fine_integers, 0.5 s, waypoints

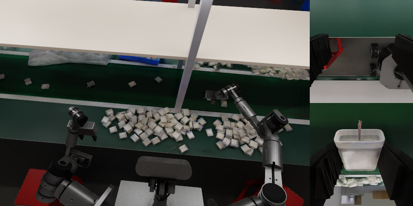R 726 -321 98, 53 0 -85, 0 100 0, 39. L 338 447 101, -4 1 -100, -1 -100 -1, 72. Camera -88 20 1179, 55 3 -83, 9 -100 2
72589,-32088,9804,-23,25871,-5,3908,33795,44663,10141,-31281,185,633,7177

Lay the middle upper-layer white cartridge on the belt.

72597,-32147,7470,5,25856,16,3429,33801,44652,10139,-31283,189,642,7177
